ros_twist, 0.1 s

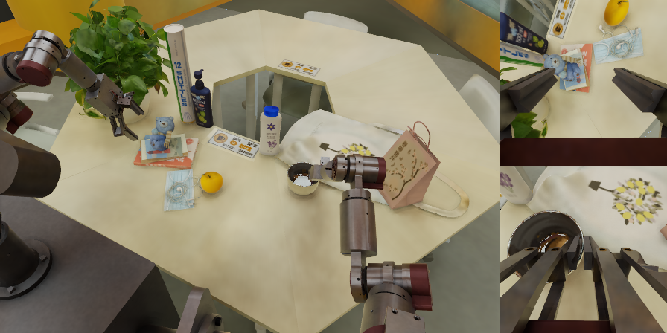R 675 -179 57, 58 22 -78, 36 -93 0, 7. L 471 363 216, 37 -16 -91, -87 -41 -28, 82. Camera -93 -320 897, 61 32 -73, 46 -89 0

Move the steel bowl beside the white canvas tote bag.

right_twist: {linear: {x: 0.001, y: 0.007, z: 0.005}, angular: {x: 0.00, y: -0.03, z: -0.02}}
right_gripper: {position: 0.000}
left_twist: {linear: {x: 0.000, y: 0.000, z: 0.000}, angular: {x: 0.00, y: 0.00, z: 0.00}}
left_gripper: {position: 0.082}
